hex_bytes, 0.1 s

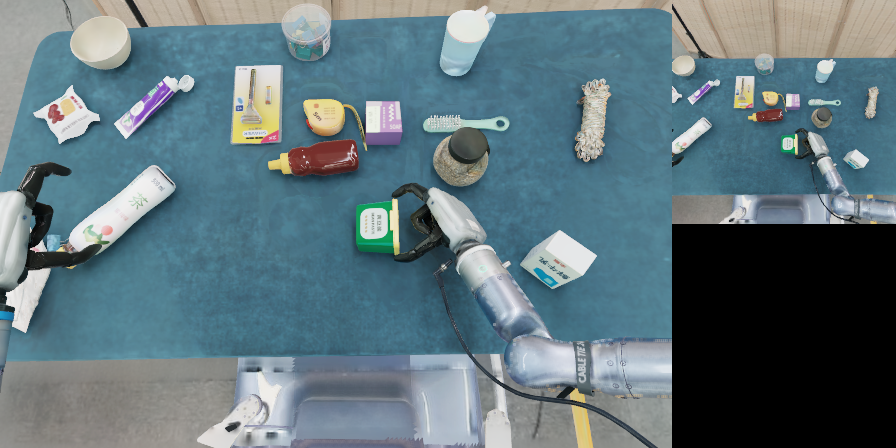R 80 670 230, -93 37 1, 1 0 100, 102, tips -34 70 129, -42 160 127, -41 81 83, -51 85 62, -65 76 51. L -353 488 192, 39 74 55, -25 -49 84, 90, tips -17 72 137, -10 152 144, 11 77 95, 23 85 78, 40 86 69. Camera 715, -3 94 33, 100 4 0

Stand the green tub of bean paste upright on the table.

7FA802822800800800019800800800800800800800800800800800800800800800800800800800800800057800800800800800800800800800800800800800800800
